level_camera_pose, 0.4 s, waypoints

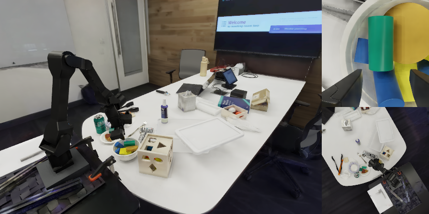R -215 526 716, 24 97 10, 15 7 -99, 38. Camera 638, -1 45 90, 100 2 0
R446631429524597510515507401038

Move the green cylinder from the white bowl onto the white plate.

R443635429526595515516511402039
